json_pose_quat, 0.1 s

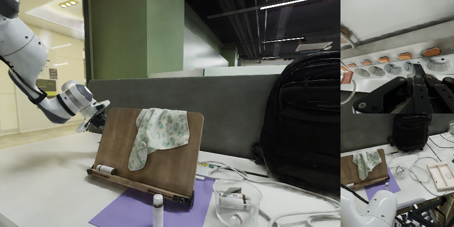R 725 276 69, 41 -43 -80, 44 86 -24, 0. Camera 82 -327 316, 89 44 -12, 45 -89 1
{"arm": {"position": [0.725, 0.276, 0.069], "rotation": [0.257, 0.187, 0.931, -0.181], "gripper": 0.000}}

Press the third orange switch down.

{"arm": {"position": [0.718, 0.263, 0.078], "rotation": [0.244, 0.176, 0.936, -0.180], "gripper": 0.001}}
